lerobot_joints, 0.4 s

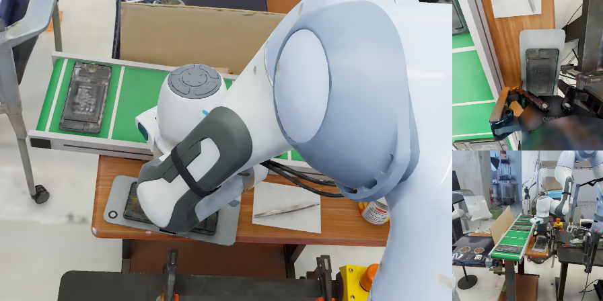R joints -6 29 15 -138 -27 164 -43, 464 115 12, 0 0 -100, -97 23 0, 88. Camera 1 200 893, 54 -18 -82, -9 -98 15
{"j1.pos": -5.5, "j2.pos": 28.9, "j3.pos": 14.8, "j4.pos": -137.6, "j5.pos": -27.1, "j6.pos": 164.1, "j7.pos": -43.5, "grip.pos": 100}

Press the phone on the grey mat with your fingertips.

{"j1.pos": -8.1, "j2.pos": 25.2, "j3.pos": 17.8, "j4.pos": -139.5, "j5.pos": -25.1, "j6.pos": 162.0, "j7.pos": -45.1, "grip.pos": 100}
